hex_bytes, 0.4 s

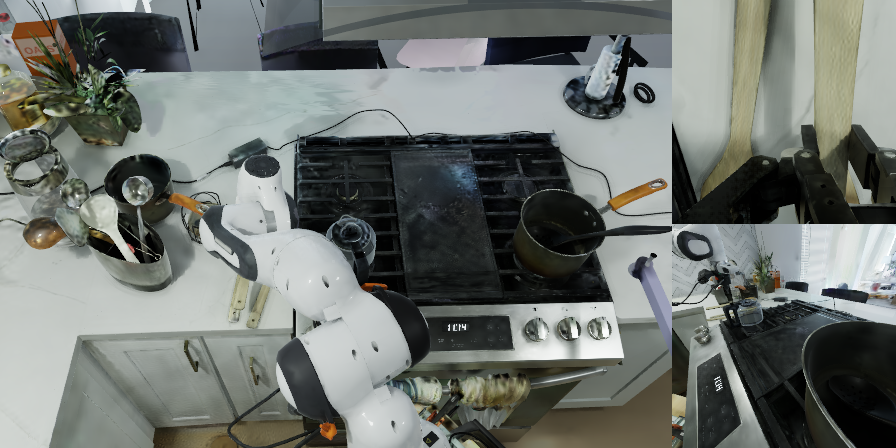R -208 1133 723, -19 98 3, -98 -19 11, 22. Camera 1206, 0 81 59, 100 0 0

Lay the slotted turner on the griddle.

74162B5188407FE7CBFE9
